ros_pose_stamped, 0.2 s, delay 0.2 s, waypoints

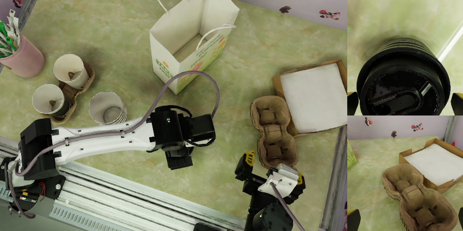R 240 -320 185, 93 -6 -35, -7 -100 0, 92. L 229 -87 71, 6 -10 -99, -87 -50 -1, 89. Camera 116 -116 888, 22 8 -97, 31 -95 -1
right_pose: {position: {x: 0.2401, y: -0.3205, z: 0.1850}, orientation: {x: 0.821, y: -0.026, z: 0.570, w: 0.020}}
right_gripper: {position: 0.0919}
left_pose: {position: {x: 0.2294, y: -0.0873, z: 0.0705}, orientation: {x: 0.865, y: -0.499, z: 0.052, w: 0.026}}
left_gripper: {position: 0.0890}

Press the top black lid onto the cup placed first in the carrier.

right_pose: {position: {x: 0.2393, y: -0.3208, z: 0.1856}, orientation: {x: 0.821, y: -0.028, z: 0.570, w: 0.019}}
right_gripper: {position: 0.0930}
left_pose: {position: {x: 0.2300, y: -0.0874, z: 0.0706}, orientation: {x: 0.869, y: -0.492, z: 0.054, w: 0.027}}
left_gripper: {position: 0.0881}
